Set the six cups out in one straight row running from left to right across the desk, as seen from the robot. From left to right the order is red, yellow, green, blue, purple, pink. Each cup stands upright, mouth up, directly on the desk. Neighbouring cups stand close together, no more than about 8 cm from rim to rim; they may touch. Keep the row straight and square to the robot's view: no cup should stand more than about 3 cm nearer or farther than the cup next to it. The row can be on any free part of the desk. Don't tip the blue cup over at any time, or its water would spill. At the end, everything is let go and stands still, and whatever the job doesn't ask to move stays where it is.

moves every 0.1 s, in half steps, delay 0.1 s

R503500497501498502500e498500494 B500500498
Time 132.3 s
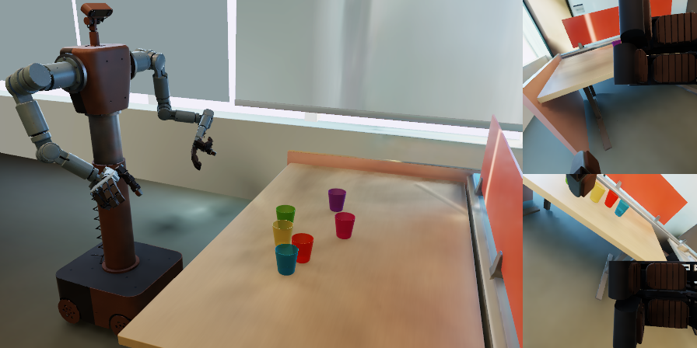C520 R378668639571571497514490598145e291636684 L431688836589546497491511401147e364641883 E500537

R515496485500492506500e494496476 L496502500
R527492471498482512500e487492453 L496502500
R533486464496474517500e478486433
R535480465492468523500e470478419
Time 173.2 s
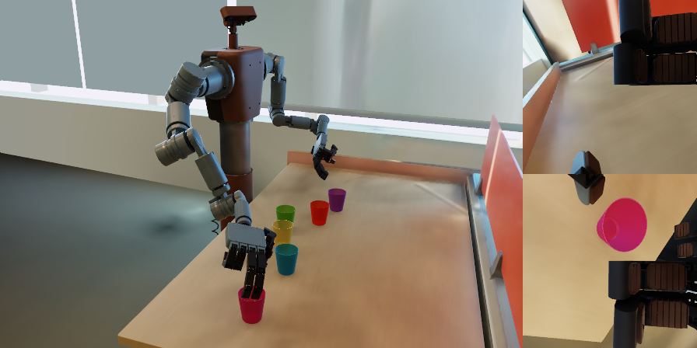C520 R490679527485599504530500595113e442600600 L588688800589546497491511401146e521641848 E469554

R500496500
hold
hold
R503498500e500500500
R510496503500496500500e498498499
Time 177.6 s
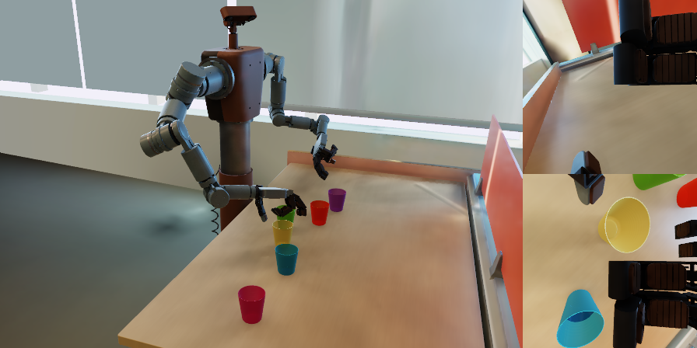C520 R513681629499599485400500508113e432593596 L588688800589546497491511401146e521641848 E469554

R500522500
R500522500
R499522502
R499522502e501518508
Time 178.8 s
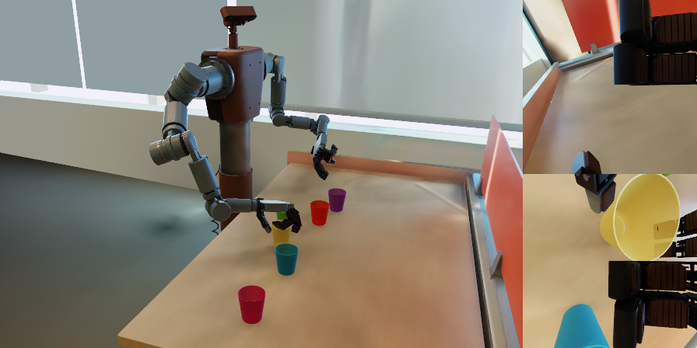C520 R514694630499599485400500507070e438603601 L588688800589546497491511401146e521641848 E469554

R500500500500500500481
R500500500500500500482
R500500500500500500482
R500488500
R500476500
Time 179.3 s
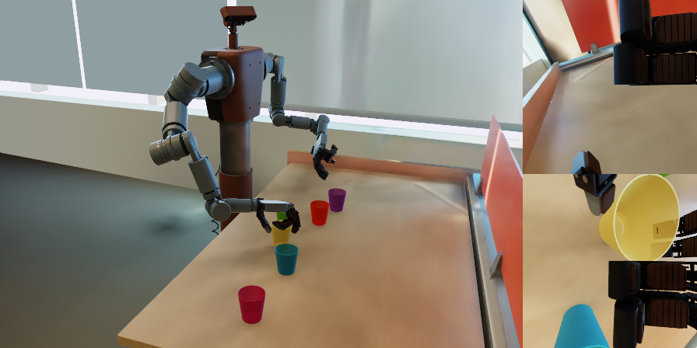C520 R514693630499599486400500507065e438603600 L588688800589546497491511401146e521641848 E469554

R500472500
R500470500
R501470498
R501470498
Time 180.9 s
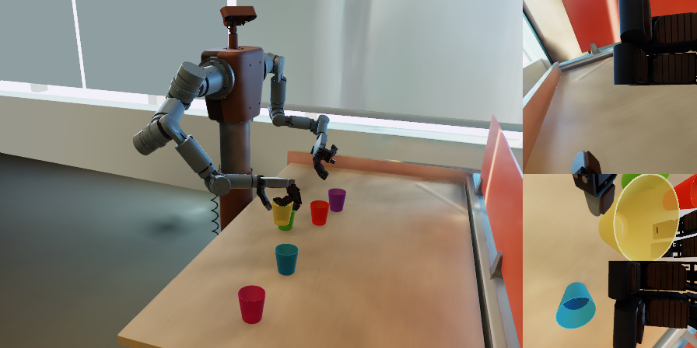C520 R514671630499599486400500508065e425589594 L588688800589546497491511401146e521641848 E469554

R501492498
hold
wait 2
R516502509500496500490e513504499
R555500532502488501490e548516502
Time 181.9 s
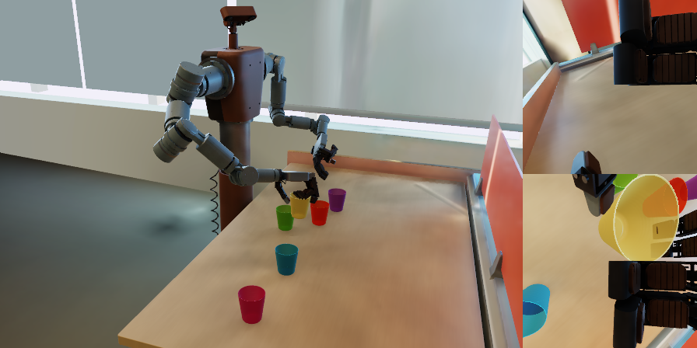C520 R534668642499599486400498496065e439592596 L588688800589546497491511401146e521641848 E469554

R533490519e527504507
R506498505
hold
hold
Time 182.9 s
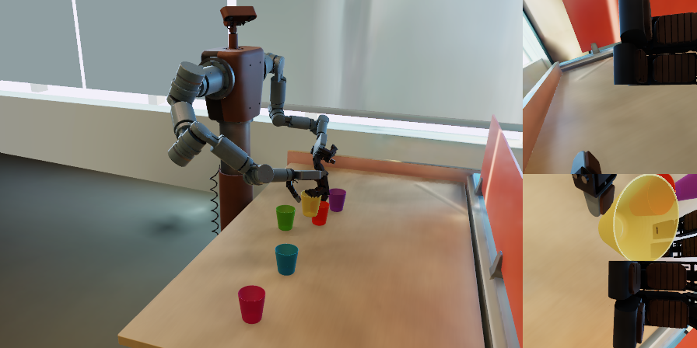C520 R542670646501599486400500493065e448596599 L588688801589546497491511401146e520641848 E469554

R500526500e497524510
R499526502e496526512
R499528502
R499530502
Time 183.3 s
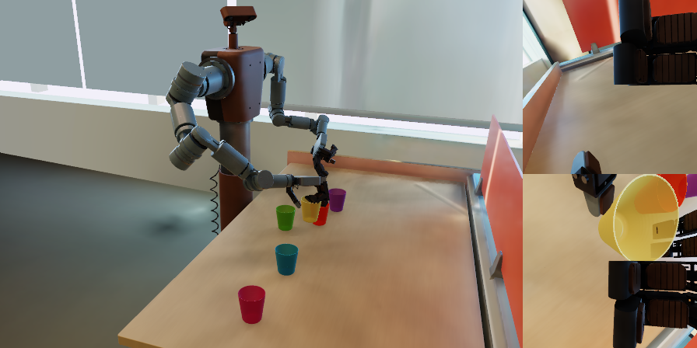C520 R542676645501599486400500493065e449600602 L588688801589546497491511401146e520641848 E469554

R500530500
R500530500
R499526502
R499526502
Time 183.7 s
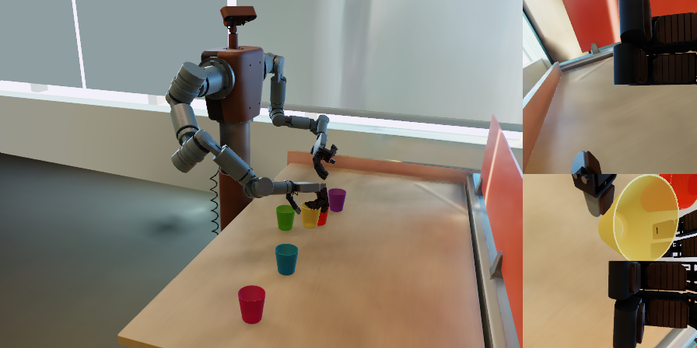C520 R542681645501599486400500493065e451603604 L588688801589546497491511401146e520641848 E469554

R500528500
R500530500
R500530503
R500528503
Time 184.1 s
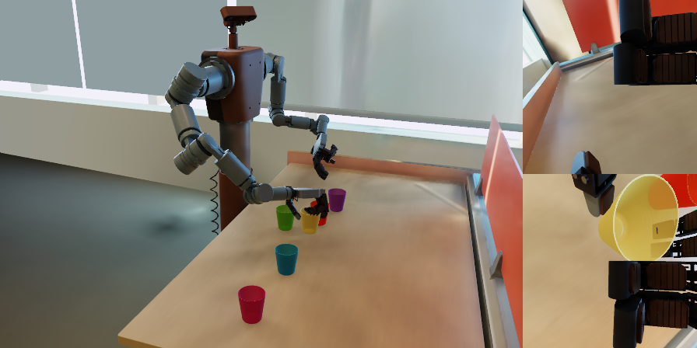C520 R542688645501599485400500493065e453607607 L588688801589546497491511401146e520641848 E469554

R499526502
R500520500
R500516500
R500508500500500500540
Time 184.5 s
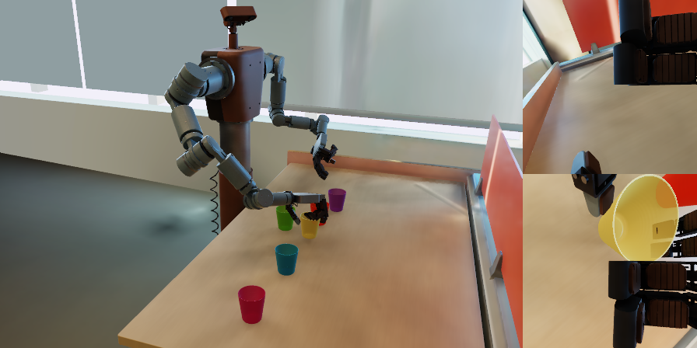C520 R542693645501599485400500493065e454610610 L588688801589546497491511401146e520641848 E469554

R500504500500500500540
R500500500500500500540
R500500500500500500525
R500500500500500500514
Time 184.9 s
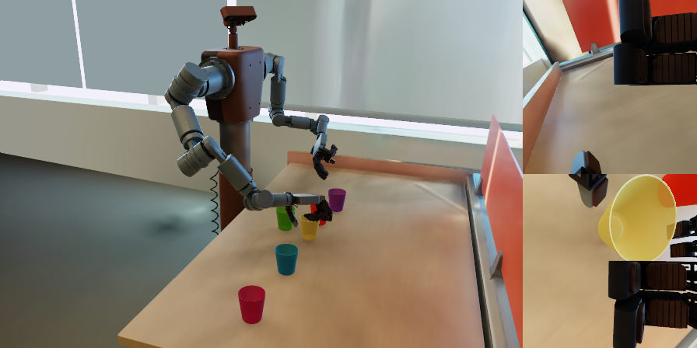C520 R542693646501599485400500493105e455611611 L588688801589546497491511401146e520641848 E469554

hold
hold
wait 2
R498488499
R496478495
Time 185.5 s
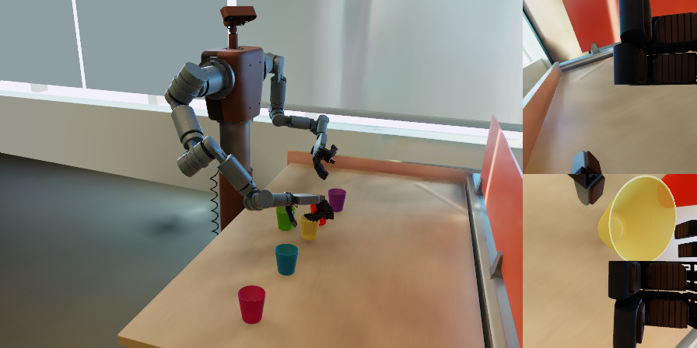C520 R542693646501599486400499492113e455610610 L588688801589546497491511401146e520641848 E469554

R496474492
R496472495
R496472495
R498482496
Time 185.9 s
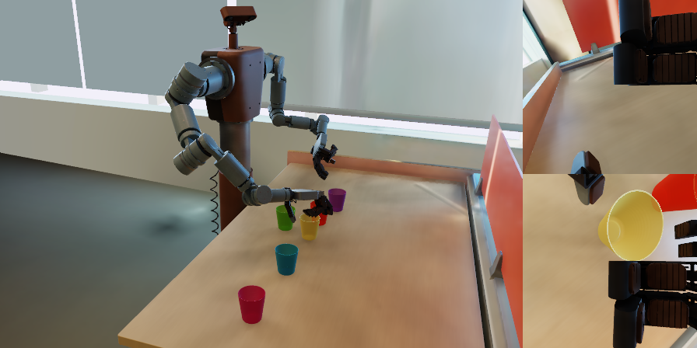C520 R541688645500599486400499493113e452607607 L588688801589546497491511401146e520641848 E469554

R500482497
R500476500
R500472500
R500472500
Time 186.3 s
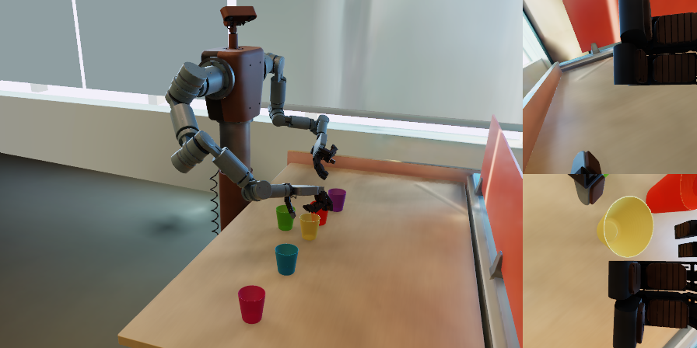C520 R540683645500599486400499493113e450604604 L588688801589546497491511401146e520641848 E469554

R501472498
R501472498
R498470499
R498478499
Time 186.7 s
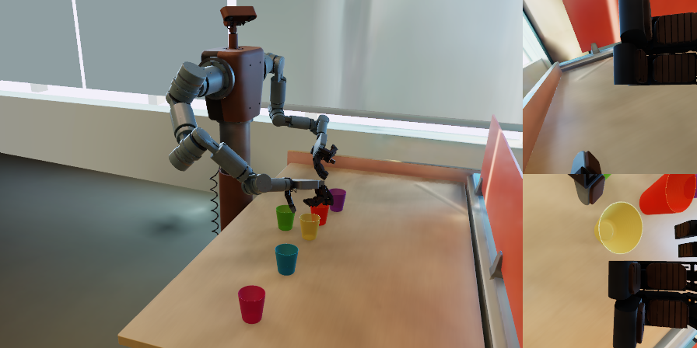C520 R540677645500599486400499493113e448601602 L588688801589546497491511401146e520641848 E469554

R501492498
hold
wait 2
R498498506e500500500
R494496518501498498500e500502500
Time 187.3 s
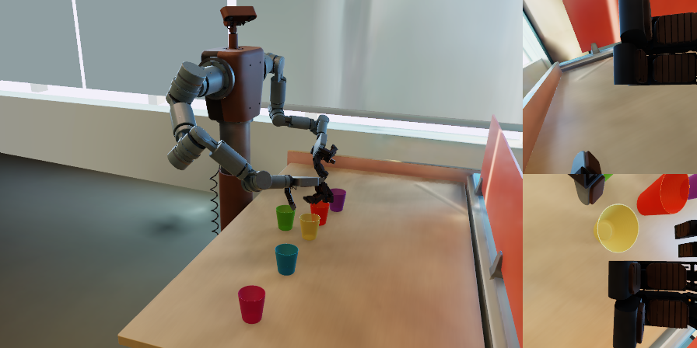C520 R540675645501599486400499493113e448600601 L588688801589546497491511401146e520641848 E469554

R490494535504496495500e499506502
R483494547506496492500e498508503
R479490556509498491500e495510504
R477488560509502491500e494512505
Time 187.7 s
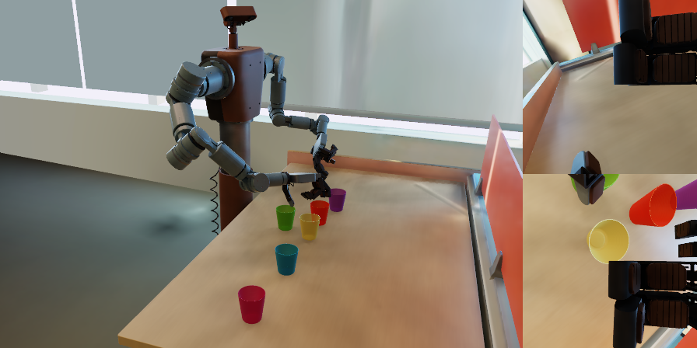C520 R539673652506599488401505491113e447600601 L588688801589546497491511401146e520641848 E469554

R472488559509504491500e494514505
R469490554509508494500e494514505
R471492543508512496500e491514506
R469498532507516500500e491516506
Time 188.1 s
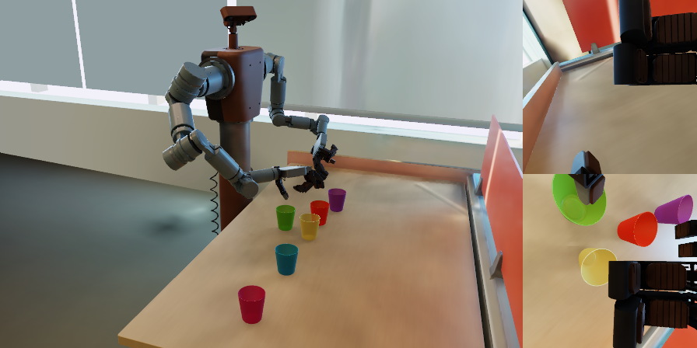C520 R533671663512599492401512496113e446603602 L588688801589546497491511401146e520641848 E469554

R466504523504518505500e491514506
R465510511500520507500e491514506
R463518503499520509500e491514506
R460524498496518512500e491512506
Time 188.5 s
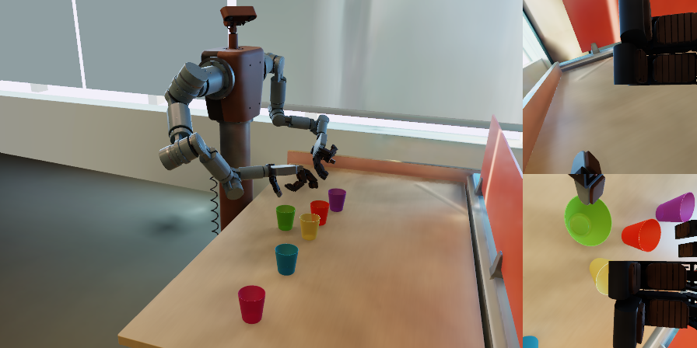C520 R527672667509599491401510510113e444606603 L588688801589546497491511401146e520641848 E469554

R462524495495516514500e492510504
R467522494495512514500e493508503
R474518496496508509500e496506502
R482512497498506506500e499504502
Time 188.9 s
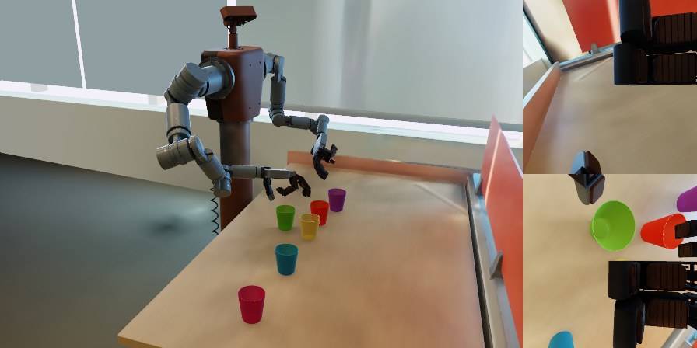C520 R520676665499599486402502520113e442608604 L588688801589546497491511401146e520641848 E469554

R493506500e499502502
hold
hold
hold
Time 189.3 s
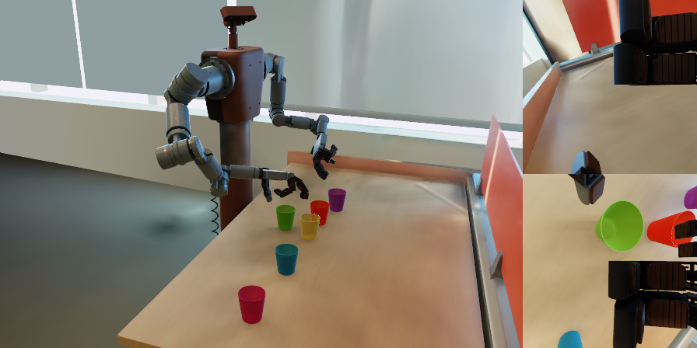C520 R518677665496599486403500522113e442609605 L588688801589546497491511401146e520641848 E469554

hold
R498512499
R498524499
R498524499
R500522500
R500522500
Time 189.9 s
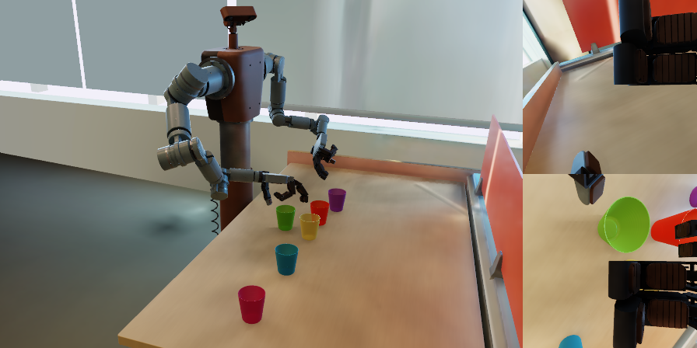C520 R518681664496599486403499522113e443610606 L588688801589546497491511401146e520641848 E469554

R500522500
R500522500
R500522500
R499520502
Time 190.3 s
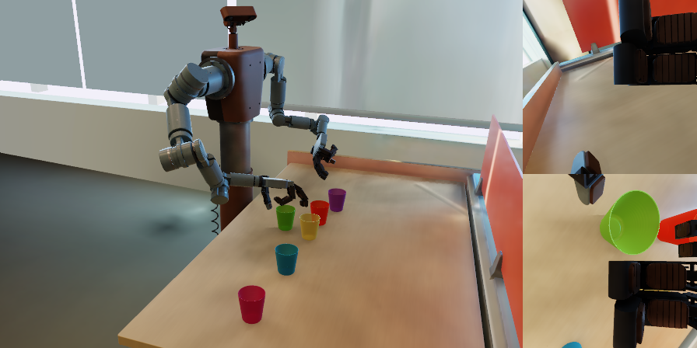C520 R518686664496599486403499522113e444612608 L588688801589546497491511401146e520641848 E469554

R502524501
R504528501
R506528502
R506524502
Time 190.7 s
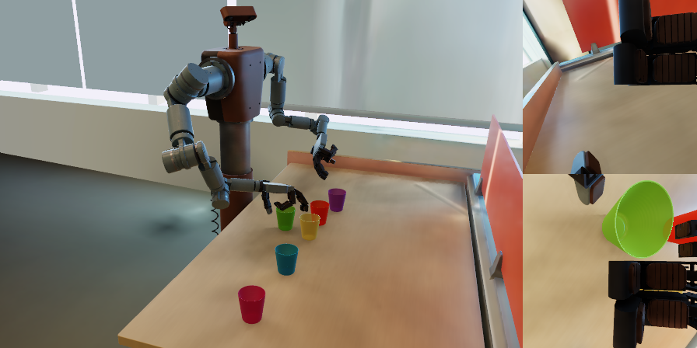C520 R518690664496599486403499523113e446614610 L588688801589546497491511401146e520641848 E469554

R503512502500500500460
R500504500500500500460
R500502500500500500460
R500500500500500500465
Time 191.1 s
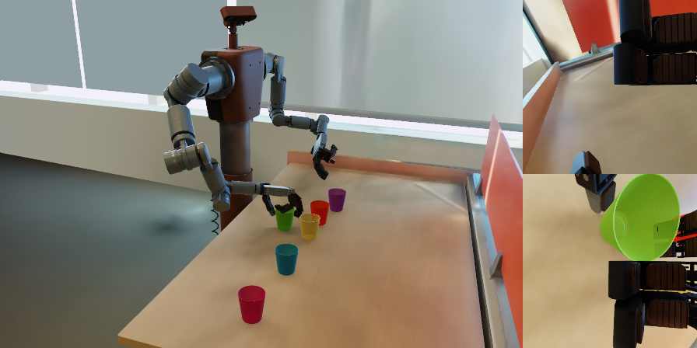C520 R519694665496599486403499522070e447615611 L588688801589546497491511401146e520641848 E469554

R500500500500500500481
R500500500500500500482
R500500500500500500482
R500488500
R500476500
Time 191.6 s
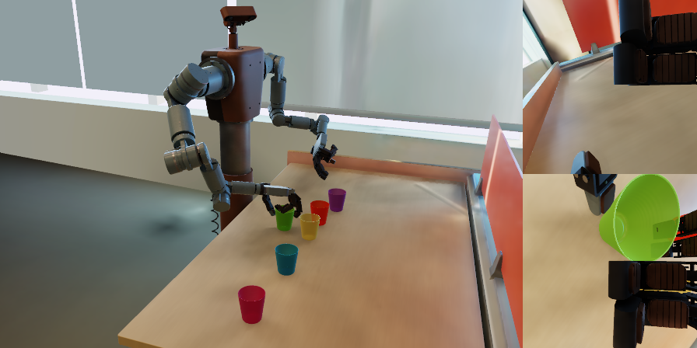C520 R519693665496599486403499522065e447615611 L588688801589546497491511401146e520641848 E469554

R500472500
R500472500
R500472500
R501470498
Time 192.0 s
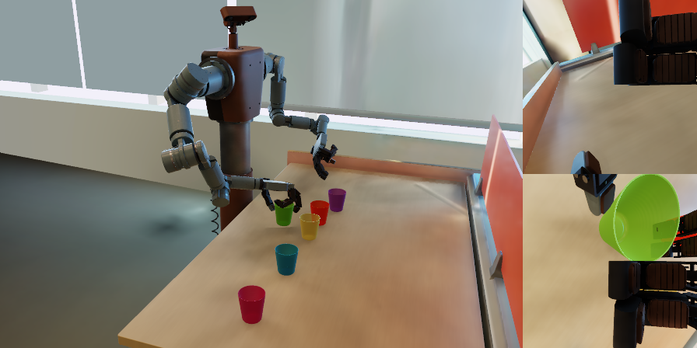C520 R518688665496599486403499522065e445613609 L588688801589546497491511401146e520641848 E469554

R500474500
R500474500
R500472500
R501472498
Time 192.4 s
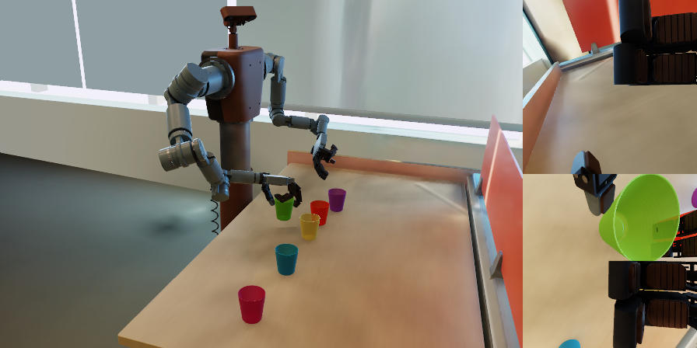C520 R518682665496599486403499522065e444611606 L588688801589546497491511401146e520641848 E469554

R500472497
R500472500
R500472500
R500474500
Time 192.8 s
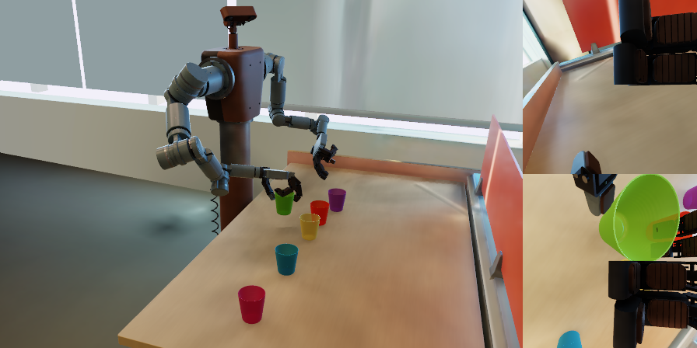C520 R518676665496599486403499522065e442608604 L588688801589546497491511401146e520641848 E469554

R500474500
R500472500
R500472500
R500472500
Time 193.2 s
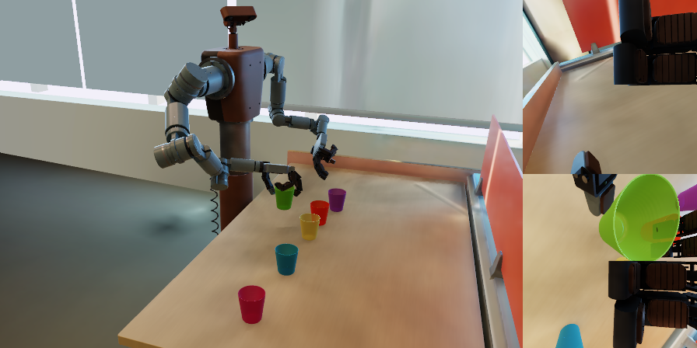C520 R518670665496599486403499522065e441606603 L588688801589546497491511401146e520641848 E469554

R500472500
R500472500
R501474498
R501486498
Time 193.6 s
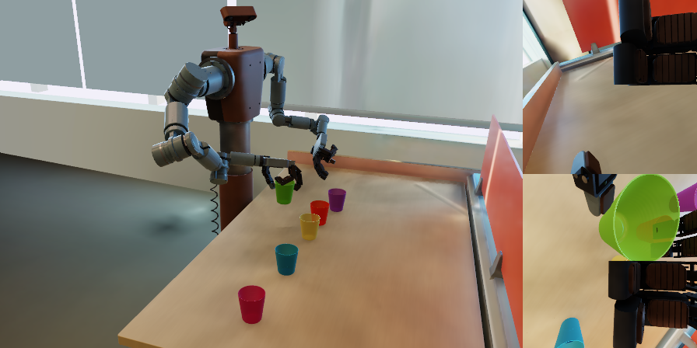C520 R518665665496599486403499523065e439604601 L588688801589546497491511401146e520641848 E469554

hold
hold
hold
R507502480500506500490e501498498
R526508430500526503490e505490496
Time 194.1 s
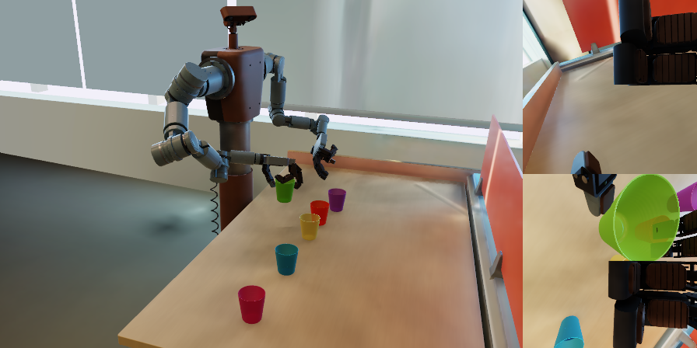C520 R519663664496599486403499523065e439603601 L588688801589546497491511401146e520641848 E469554

R545510370500548503490e510484493
R548506327499562502490e511478491
R537498315498564499490e510476490
R520492339498556496490e507478490
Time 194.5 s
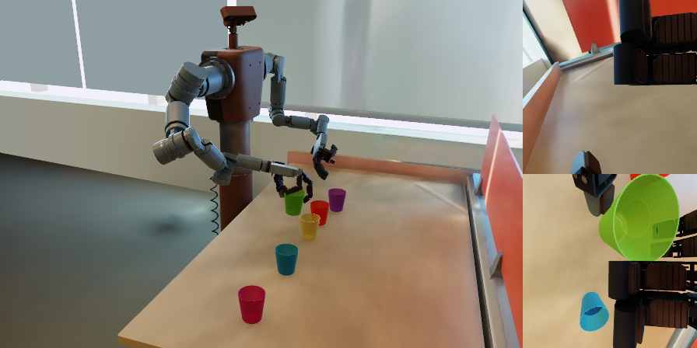C520 R527665635489599489418497557065e441600599 L588688801589546497491511401146e520641848 E469554

R507492394497536498490e505486494
R504494461498512499490e502494497
R503498492
R500500500
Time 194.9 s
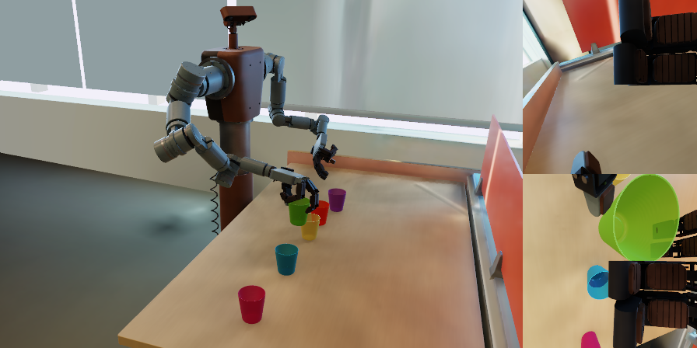C520 R529664617489599490432499573065e442597598 L588688801589546497491511401146e520641848 E469554

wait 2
R500512500
R500524500
R500528500
R500528500
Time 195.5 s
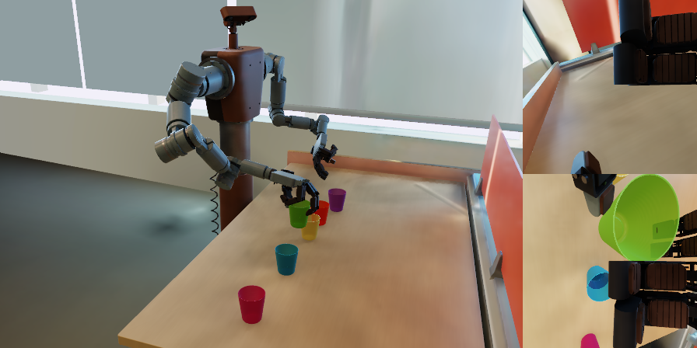C520 R529667617489599490432499573065e442598599 L588688801589546497491511401146e520641848 E469554

R500530500e497522510
R500530500e497522510
R497522500
R499520502
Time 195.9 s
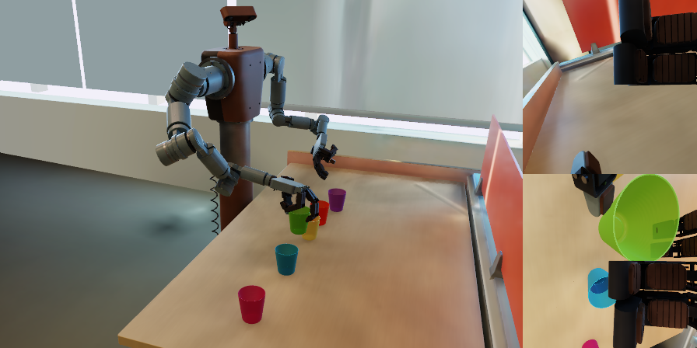C520 R529672616489599490432500574065e443601600 L588688801589546497491511401146e520641848 E469554

R499526502
R500528500
R500528500
R500528500
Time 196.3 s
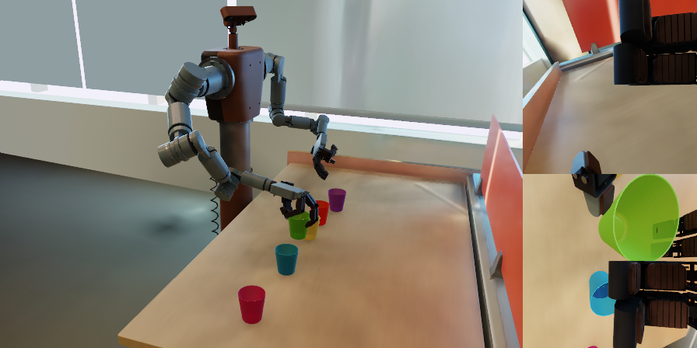C520 R529677617489599490432499573065e444603602 L588688801589546497491511401146e520641848 E469554

R499530502
R499520502
R499520502
R500526500
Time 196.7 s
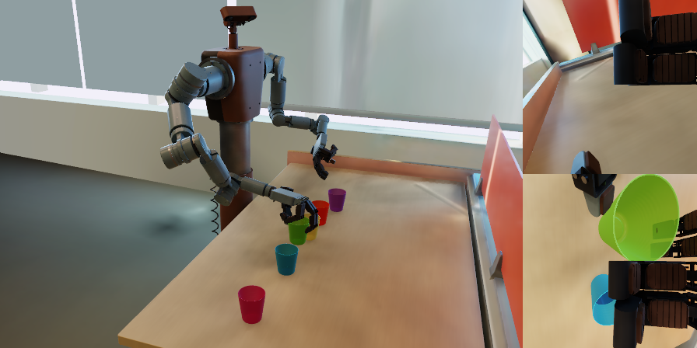C520 R529683617489599490432499573065e446606604 L588688801589546497491511401146e520641848 E469554

R500530500
R500530500
R499528502
R499528502
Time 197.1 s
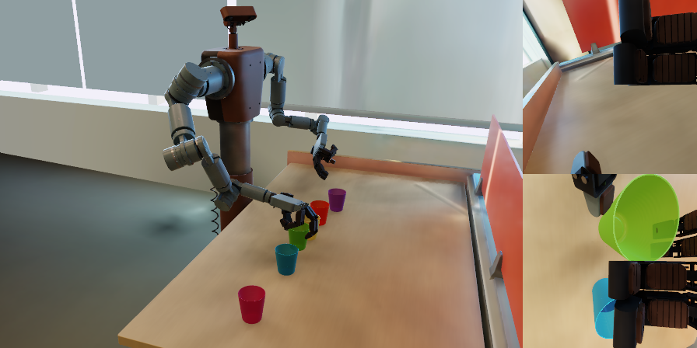C520 R529689616489599490432500573065e448609606 L588688801589546497491511401146e520641848 E469554

R500520500
R500514500
R500514500
R499510502500500500540
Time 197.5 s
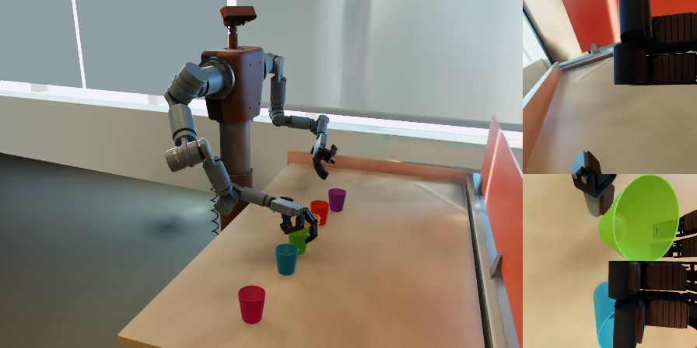C520 R529692617489599490432500573065e449611608 L588688801589546497491511401146e520641848 E469554

R499502502500500500540
R500500500500500500540
R500500500500500500525
R500500500500500500514
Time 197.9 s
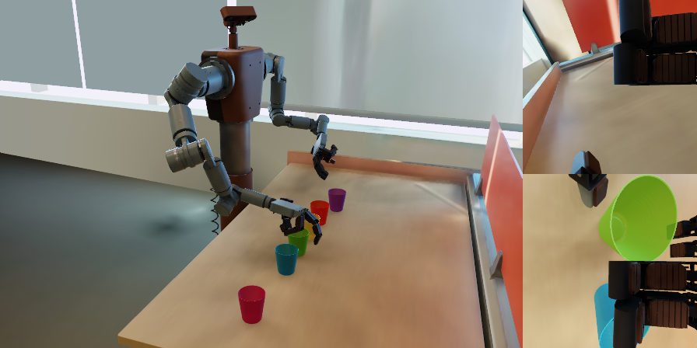C520 R529693617489599490432500573100e449612609 L588688801589546497491511401146e520641848 E469554

hold
hold
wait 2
R497488500
R494478501
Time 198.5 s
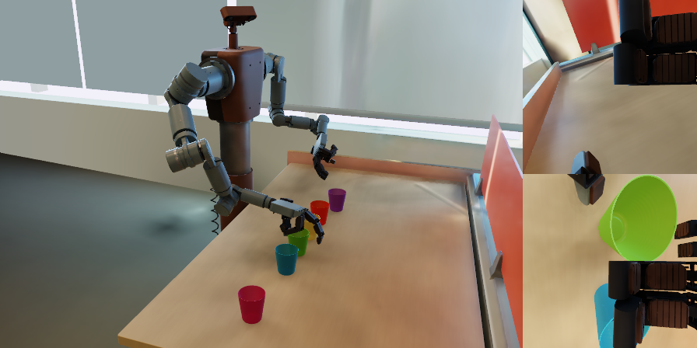C520 R529693617489599490432499573113e449611608 L588688801589546497491511401146e520641848 E469554

R494474498
R494472498
R493472500
R496484499
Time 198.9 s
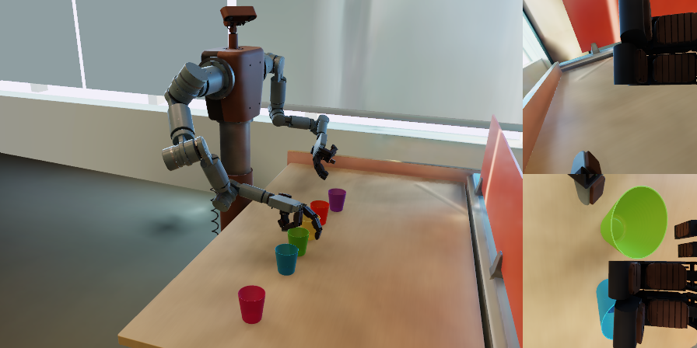C520 R527689617488599491432499573113e447609606 L588688801589546497491511401146e520641848 E469554

R500482500
R500474500
R500472500
R500472500
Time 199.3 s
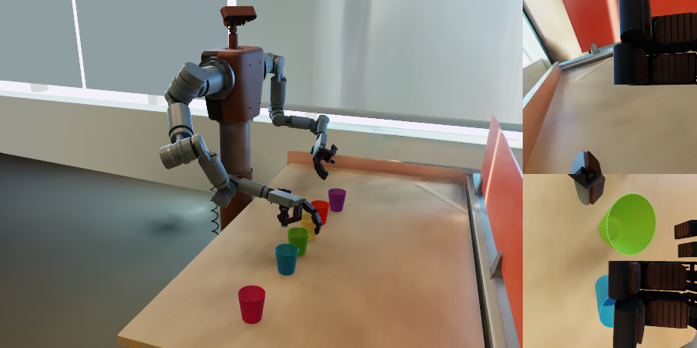C520 R527683617488599490432499573113e445606604 L588688801589546497491511401146e520641848 E469554

R500472500
R501472498
R501484498
R500496500
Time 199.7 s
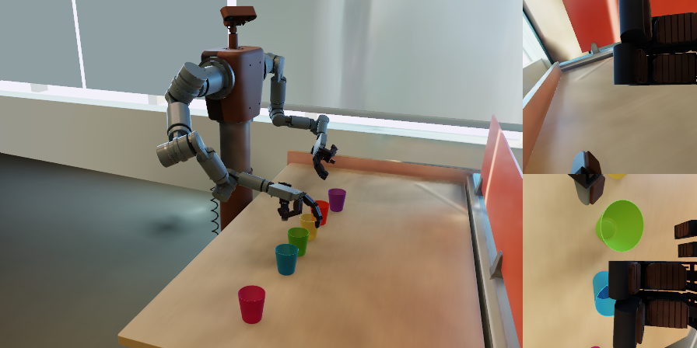C520 R527678617489599490432500573113e443604602 L588688801589546497491511401146e520641848 E469554

hold
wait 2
R512498511500496500500e505504504
R540498541501486496500e521512512
R575496581501474491500e538524525
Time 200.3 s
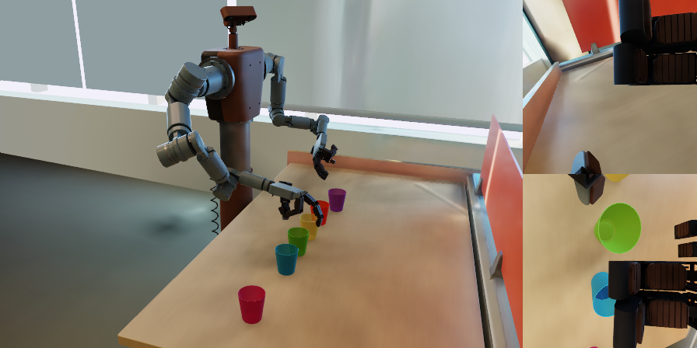C520 R529677619490599490430500572113e444605603 L588688801589546497491511401146e520641848 E469554

R601492617501464488500e554534538
R615488649500458486500e563540553
R617486670499454487500e570542567
R610486680497456490500e571542580
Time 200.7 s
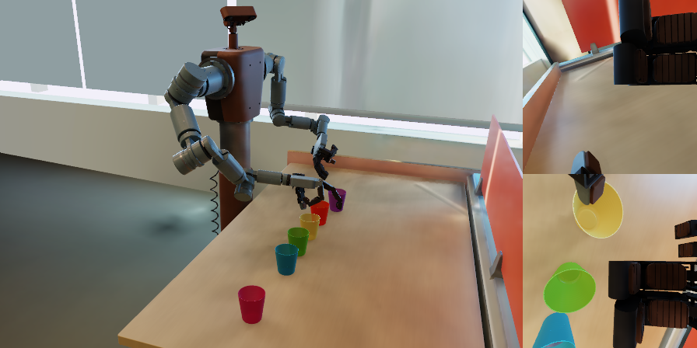C520 R551675645501599489413507550113e455611612 L588688800589546497491511401146e521641848 E469554

R598488679496460495500e568538590
R582492674498464499500e561534597
R565498657496470502500e552528599
R546506641494476508500e543520597
